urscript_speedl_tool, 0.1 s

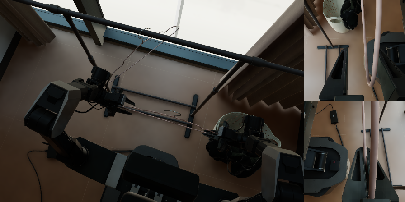R 216 891 87, -84 49 26, 29 0 96, 5. L -86 872 184, 80 56 -24, -29 0 -96, 36. Camera 1821, 0 97 24, 100 0 0

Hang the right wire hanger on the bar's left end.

speedl(in_tool([0.000, 0.000, 0.000, 0.00, 0.00, 0.00]), a=5) # right
rq_move(255) # right
speedl(in_tool([-0.002, 0.004, 0.017, 0.00, 0.00, 0.00]), a=5) # left
rq_move(170) # left
